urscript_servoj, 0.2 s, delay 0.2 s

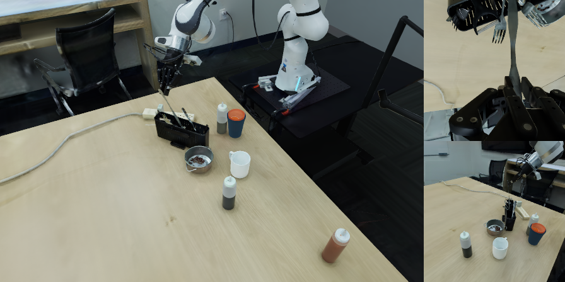R joints 5 17 -10 -118 73 151 -79, 686 -8 275, 55 38 -75, -31 92 24, 21. Camera 1013 934 964, -36 -61 -70, -86 50 0
servoj([0.0880, 0.2910, -0.1664, -2.0662, 1.2673, 2.6441, -1.3767])
rq_move(194)

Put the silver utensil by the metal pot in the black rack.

servoj([0.0720, 0.3376, -0.1279, -2.0966, 1.4234, 2.6819, -1.5368])
rq_move(254)
